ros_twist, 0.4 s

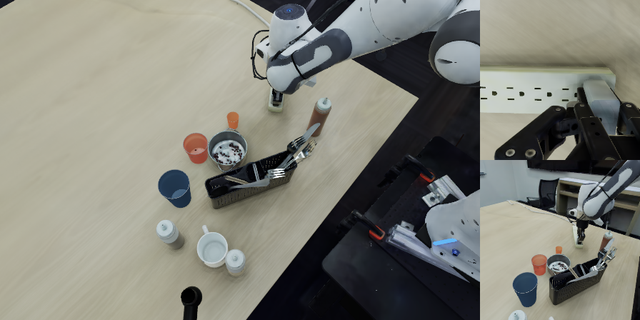R 626 19 41, -1 -1 -100, -64 77 -1, 23. Camera 237 549 894, 33 -30 -90, -69 -73 -1

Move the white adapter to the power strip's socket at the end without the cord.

twist: {linear: {x: 0.001, y: 0.001, z: 0.001}, angular: {x: 0.00, y: 0.00, z: 0.00}}
gripper: {position: 0.000}
